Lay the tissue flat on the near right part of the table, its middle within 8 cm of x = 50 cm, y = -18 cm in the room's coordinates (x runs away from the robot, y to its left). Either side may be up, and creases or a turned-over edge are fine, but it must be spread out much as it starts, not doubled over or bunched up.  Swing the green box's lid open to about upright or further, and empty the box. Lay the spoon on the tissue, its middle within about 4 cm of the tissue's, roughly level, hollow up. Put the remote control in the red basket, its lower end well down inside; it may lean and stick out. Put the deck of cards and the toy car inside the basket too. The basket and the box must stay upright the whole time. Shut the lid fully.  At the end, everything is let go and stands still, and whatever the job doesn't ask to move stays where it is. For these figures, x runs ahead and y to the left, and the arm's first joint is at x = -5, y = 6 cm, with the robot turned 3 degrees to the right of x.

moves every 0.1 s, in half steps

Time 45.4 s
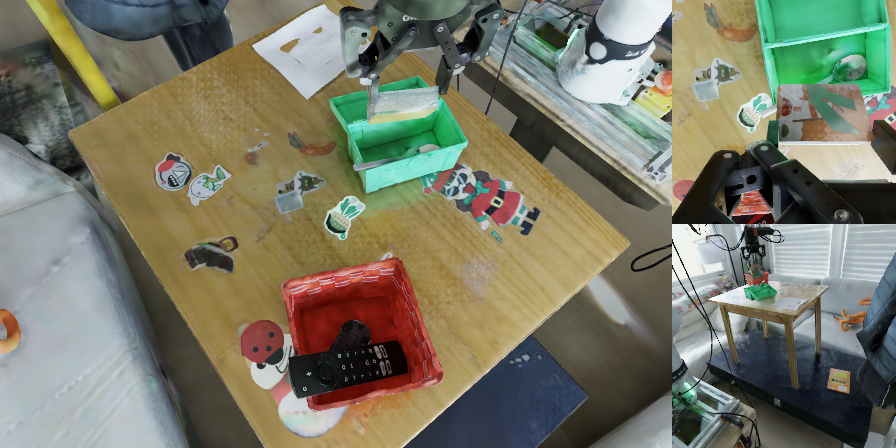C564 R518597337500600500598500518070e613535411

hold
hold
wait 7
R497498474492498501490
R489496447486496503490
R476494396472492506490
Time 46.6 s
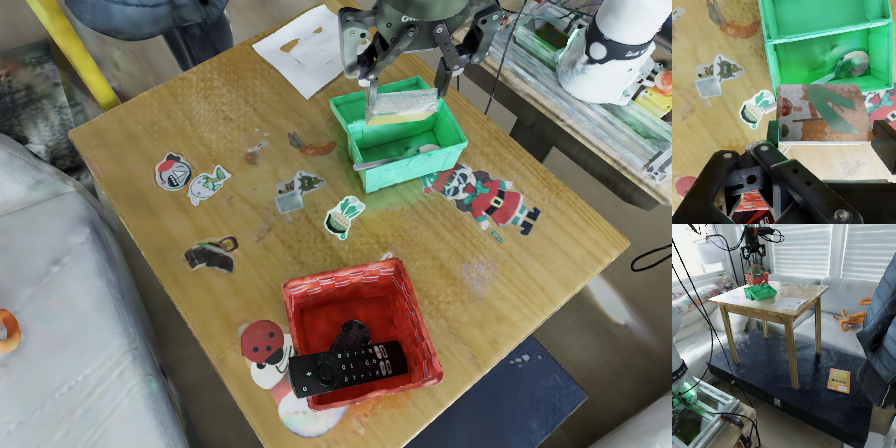C564 R518596335500600498598501518070e612536410

R463492354462490508490
R449494327459488509490
R441496317457488510490
R435498313455488512490
R433500314454488513490
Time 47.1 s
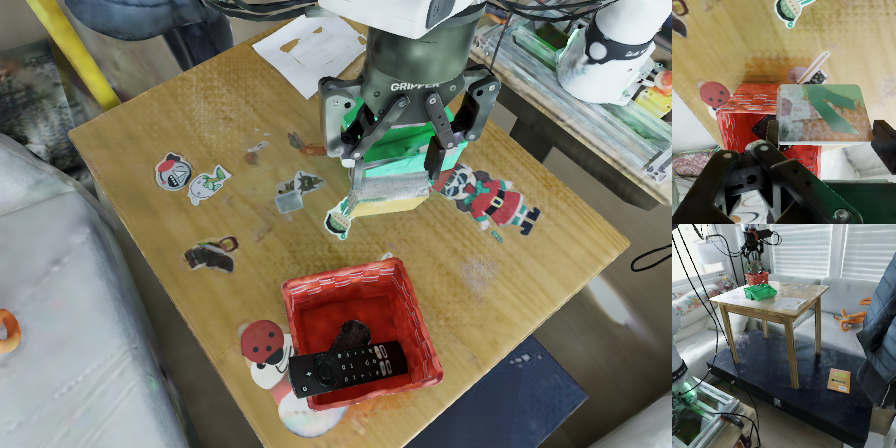C564 R512595306496596472597511522070e607542402

R440532349470490505490
R449564385486492497490
R457590424498496494490
R464604449504496492490
R474598465502496495490
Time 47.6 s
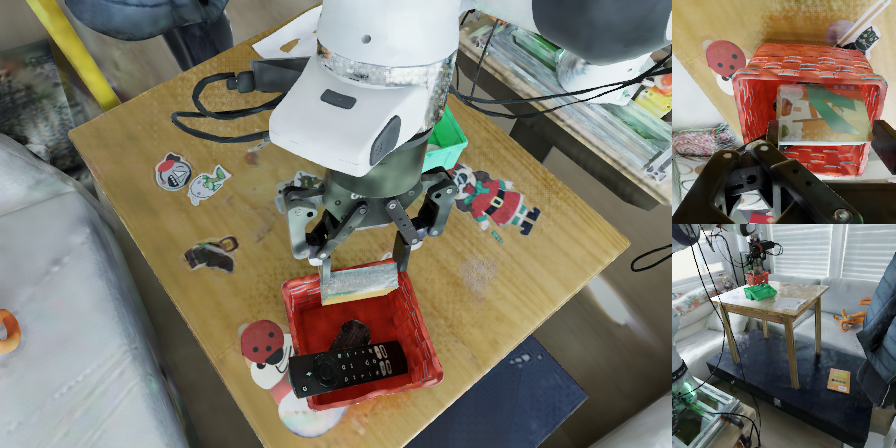C564 R506609290498594467597510523070e598553392

R481584473
R487564477
R487550477494498500490
R491530480492498501490
R494516483492498501490
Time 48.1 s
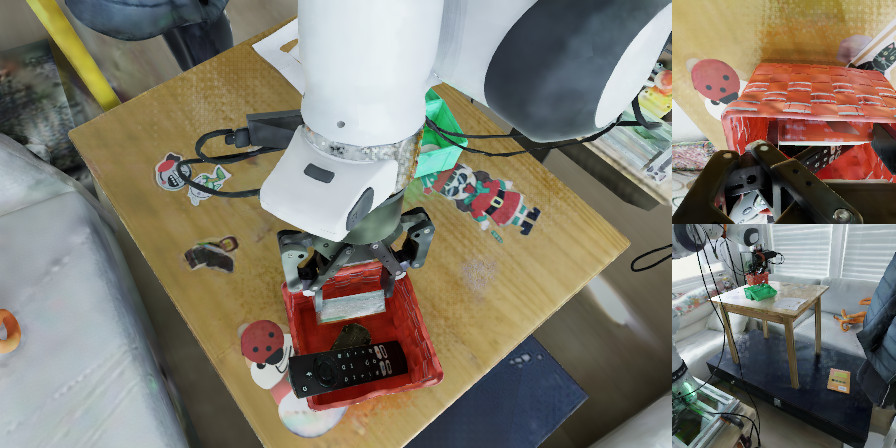C564 R505620288500595469597508524070e596558388

R495506487492498501514
R496500489492498501510
R496500489494498500510
R498502490494496500505
R499502492
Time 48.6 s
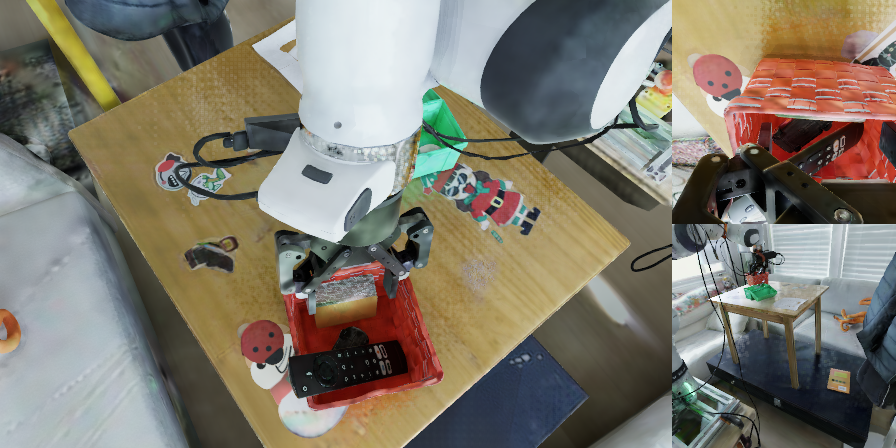C564 R504620287500594467597509524080e595558388

R498504494
R499504498
hold
hold
hold
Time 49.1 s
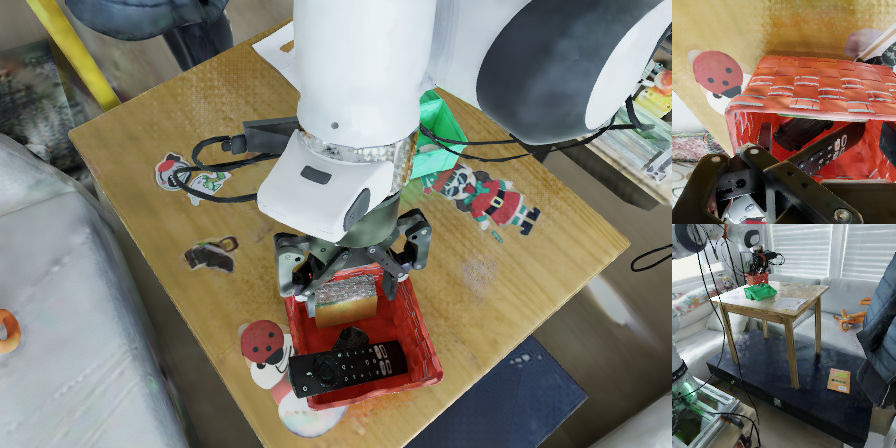C564 R504621287500594466596509525080e595558389

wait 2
R501474502
R504448505
R505414509497502503500
R510386516493502505500
R515398541496520501494
R519422563497540497494
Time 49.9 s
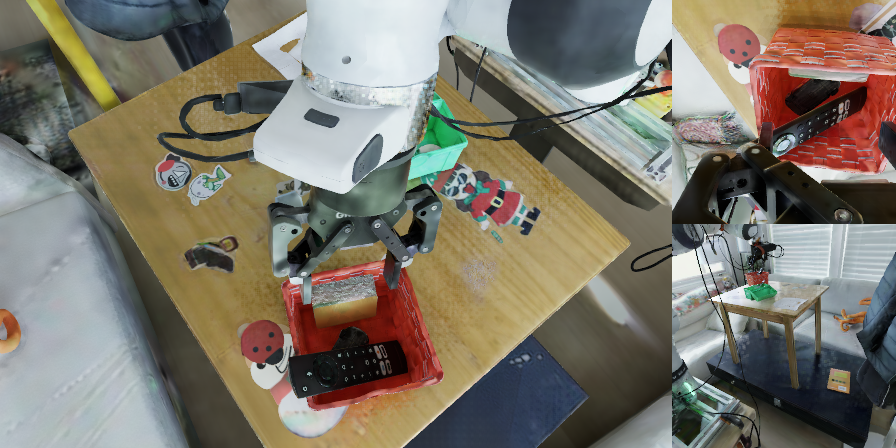C564 R503607287496592461597514521076e598554392

R521464592502564493486
R524498611503580490491
R532516620502588489484
R536524627500592487491
R538524631500594487484
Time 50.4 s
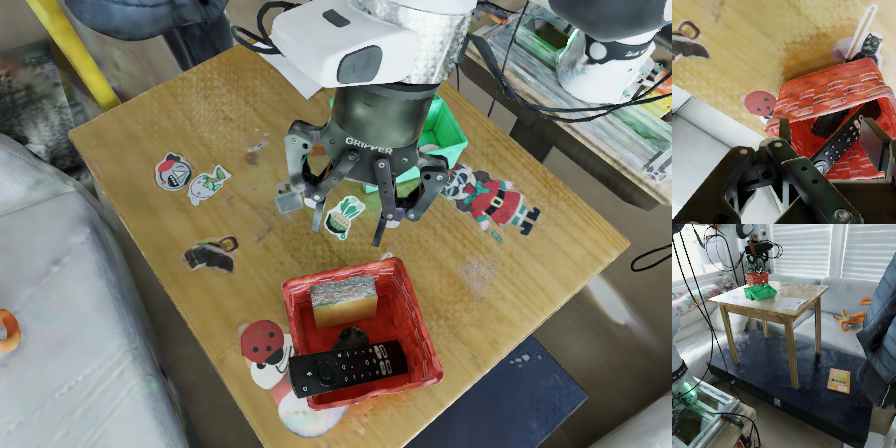C564 R503606302482592466596509473054e608542401

R538522633497594486491
R540520630497594486484
R537520629495594487491
R534518622496590489486
R531516614496586489493
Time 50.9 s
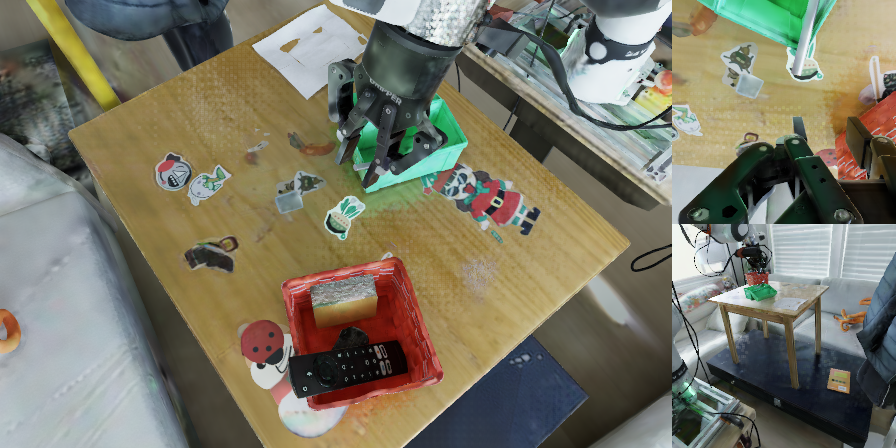C564 R506610323472593478566503425033e615534413

R528510581497560492494
R521504552499536496500
R517500528499518498500
R511498517500510500500
R506498515500508500500
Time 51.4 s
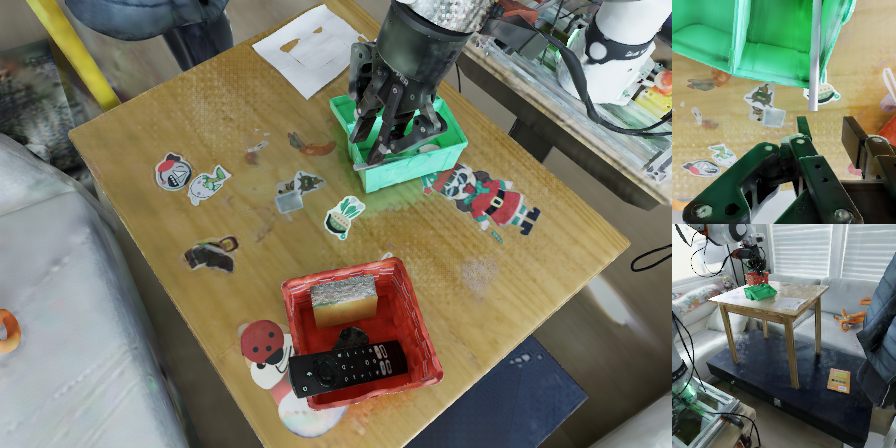C564 R508611330471594482552500414030e618532418

R504498516501506502500
R503496514
R503496509
R504496505
hold
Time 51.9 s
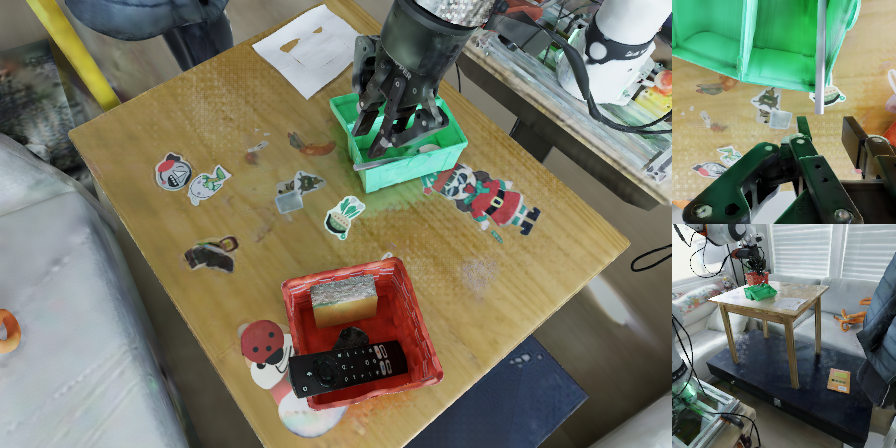C564 R509610332470594483550500413030e618531420

hold
hold
hold
hold
R497502497
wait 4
R493518494500498500500
R488534490500494500500
R485546488502492499500
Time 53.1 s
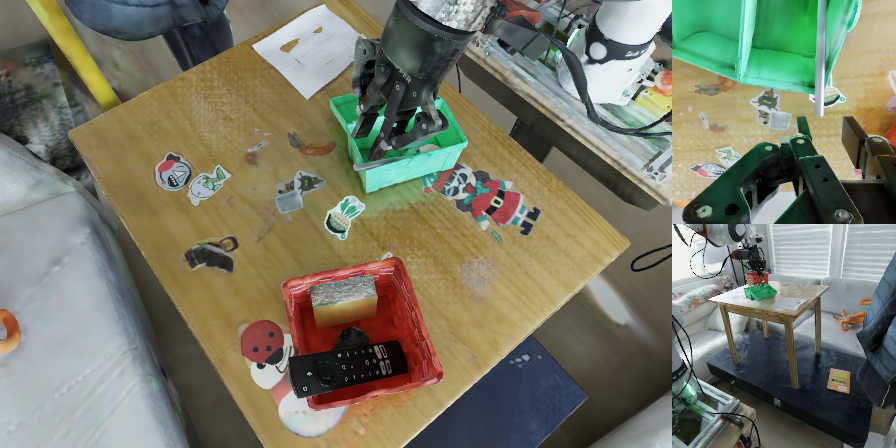C564 R509612331469594483550501414030e618531419

R483550487501492497500
R481548488499494498500
R479542491
R483528495
R489516498
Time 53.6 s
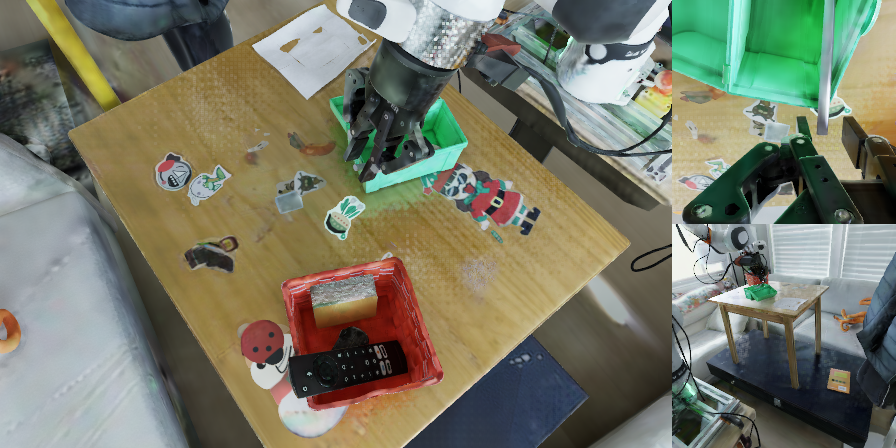C564 R507619329469594483552501414030e616533414

R493506498
R496500500
R497500499497496497470
R497500499499498498470
R497500499499498498473
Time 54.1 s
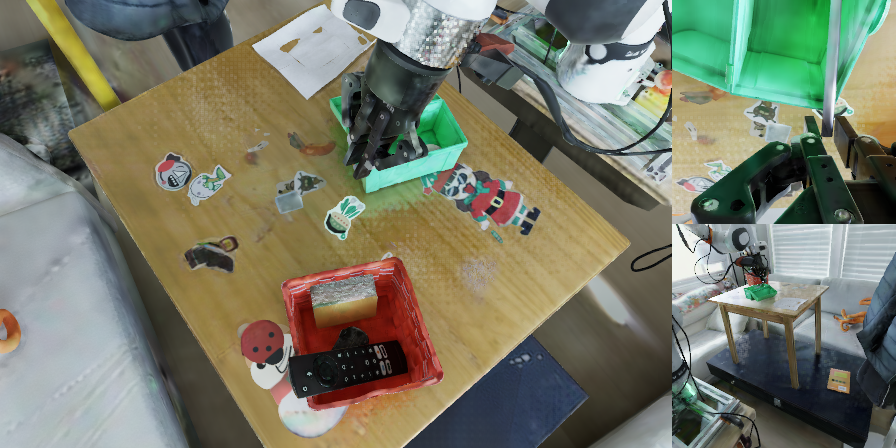C564 R506620330470594482553500415014e616533414

R500498496500500500482
R500498496500500500491
R499498496500500500493
R497474499500500500493
R497450499500500500493
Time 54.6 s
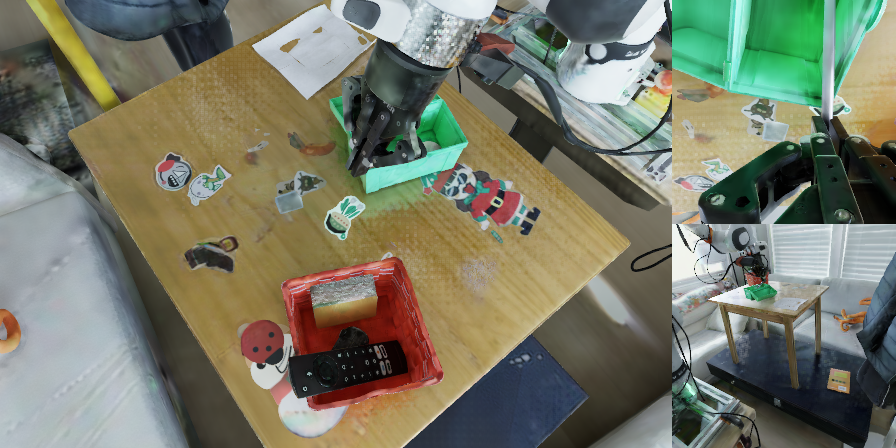C564 R506619329470594481553500415007e616533414

R495410498
R498382501
R500372504
R500374506
R502414510
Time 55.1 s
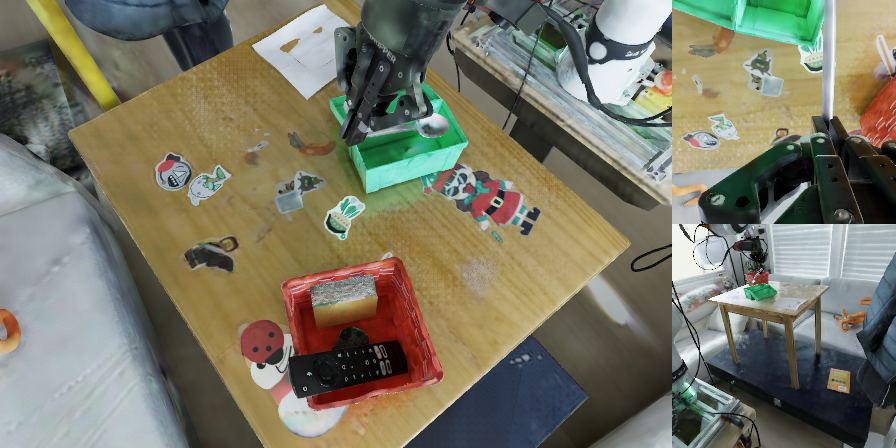C564 R504599327470593479553498415007e616533416

R504454511
R505486513506502498493
R505500513506502498493
R505502513506502498493
R504502511506502498493
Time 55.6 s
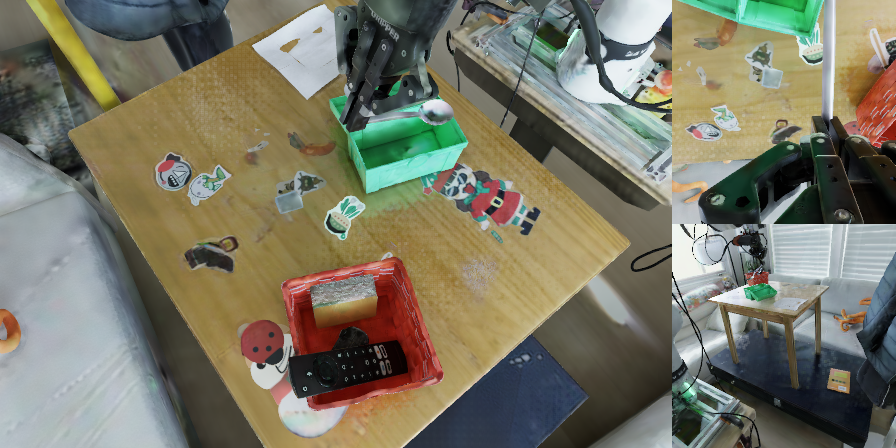C564 R504596327471594480553498415007e616532416

R502500510
R501498508
R500498504
hold
hold
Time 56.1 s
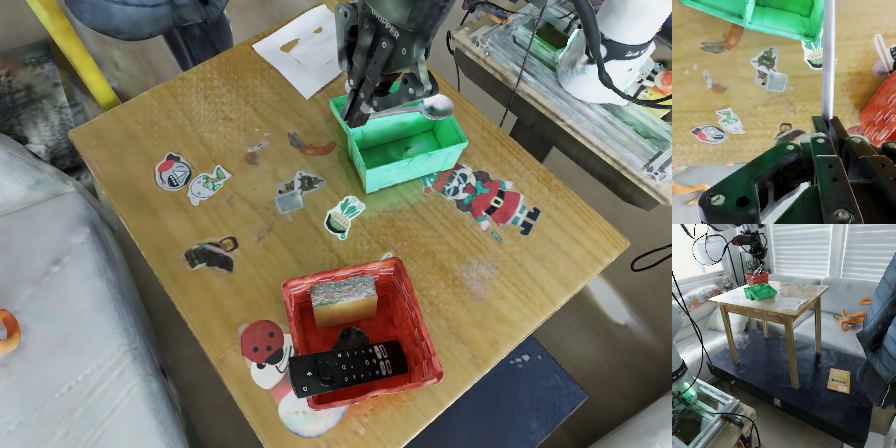C564 R504596328471594482553500415007e616532416

hold
hold
R488510526503500497493
R474522552505500492493
R453538592508500486493
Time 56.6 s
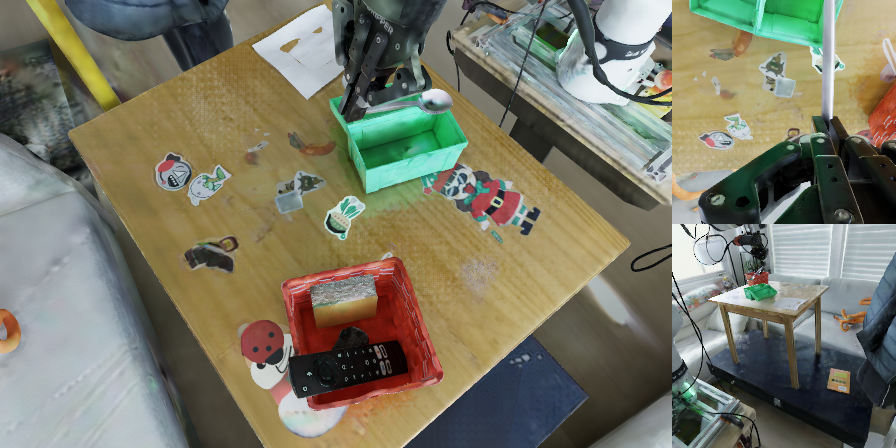C564 R503597333473595484551501414007e616533417

R435550620511496483493
R428560633511496479493
R423564637511494477493
R421564633511494477493
R420564630511494477493
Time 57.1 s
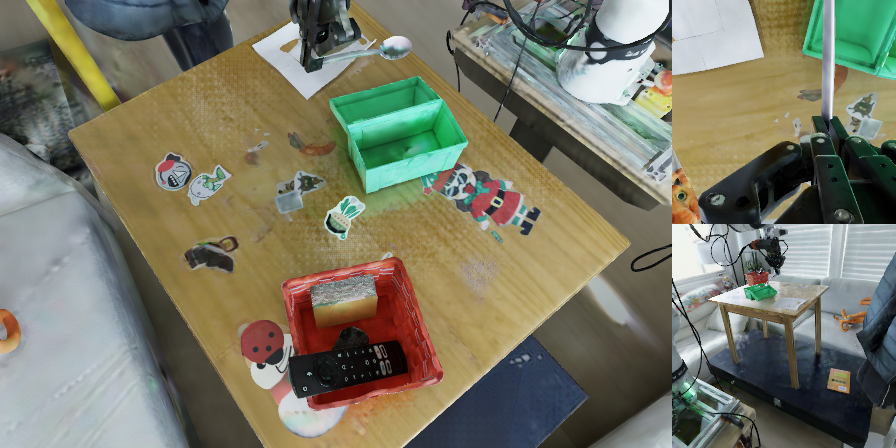C564 R491608361486599493551501414007e609535416

R419564628511494477493
R417564627511494479493
R422568612510494481493
R427572597508494482493
R446578556504494488493
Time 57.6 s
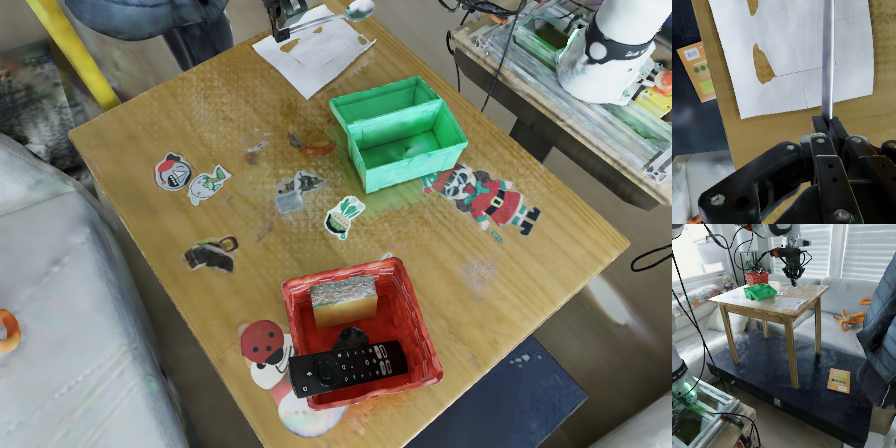C564 R479621386500600501551501414007e596542413

R463582522500494494493
R478572498497494499493
R484558485496494501493
R486534484495494504493
R487518488493494505493
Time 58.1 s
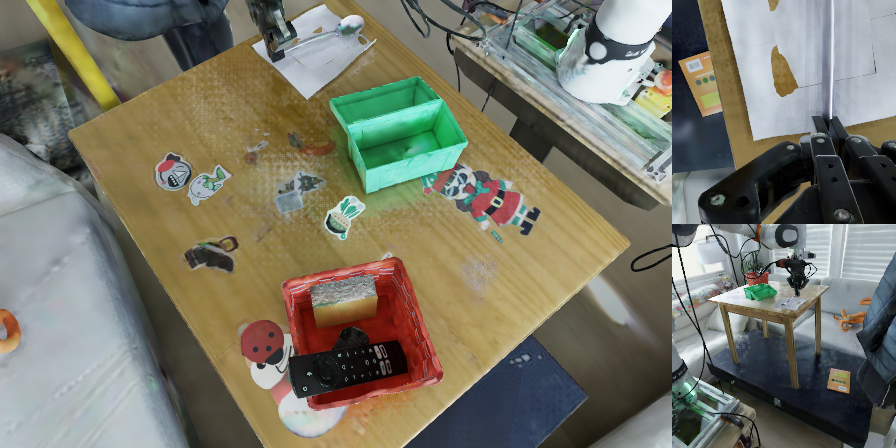C564 R477632388504600504551502414007e591547410

R488506492493496505521
R488500492491496505521
R488500492491496505520
R488500492491496505511
R494502496493496505500
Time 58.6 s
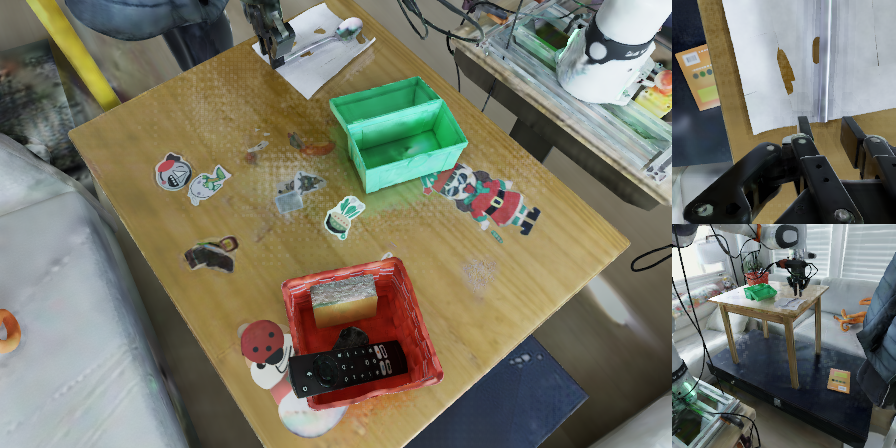C564 R475632387502600502552501415028e590547410

hold
hold
R504500500
R506496500
R506494500
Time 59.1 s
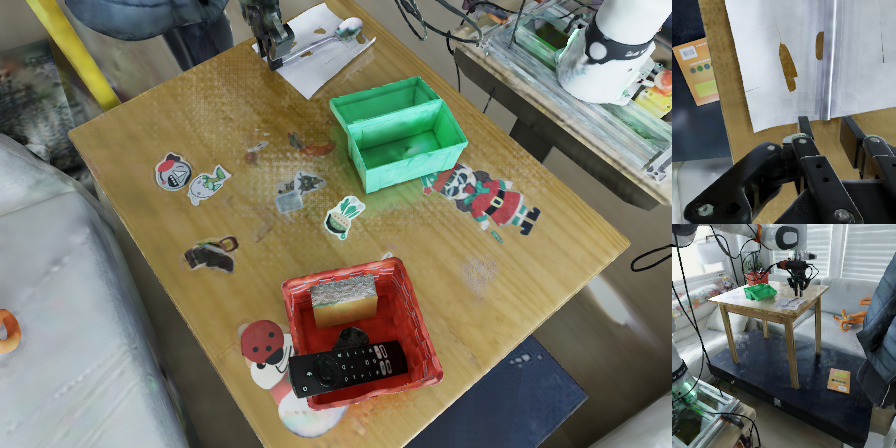C564 R475633387501600501553500415028e591547410

R504496500
R504498499
hold
hold
hold
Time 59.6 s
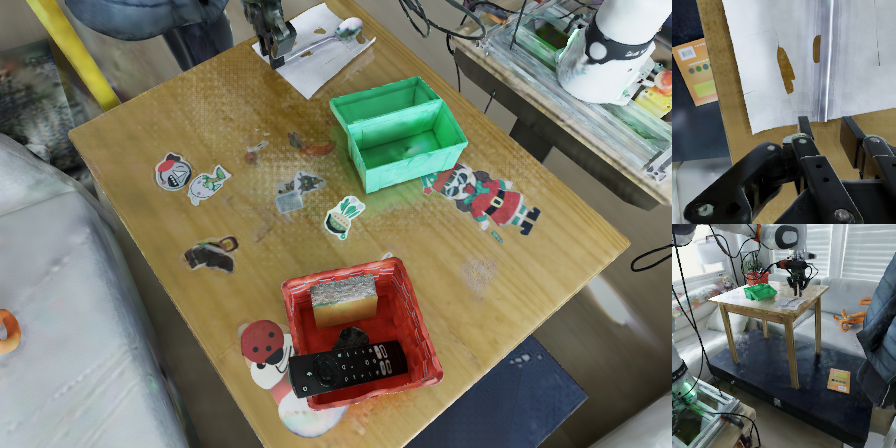C564 R475633387501600500553499415028e591546411

hold
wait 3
R499472503
R503446501
R518434498497514486500
R538430494493528470500
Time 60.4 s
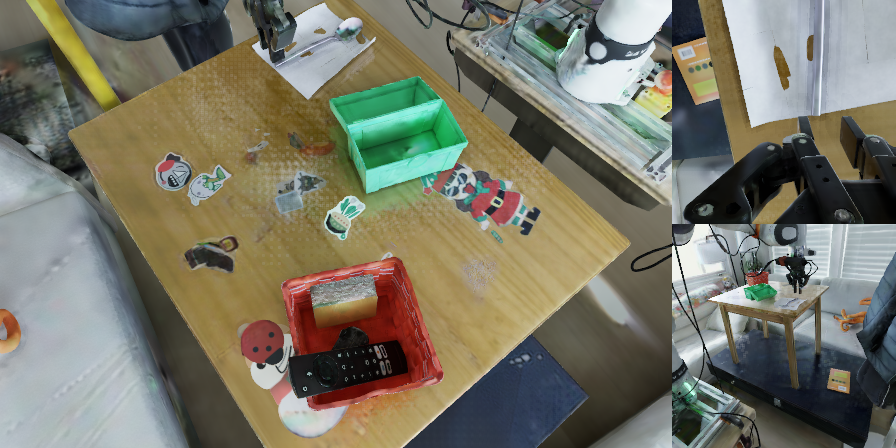C564 R476629387501600499553499415028e592545411

R560446489487544454500
R567464486483556442500
R569480485480562435500
R568492481481566432500
R567498480483566430500
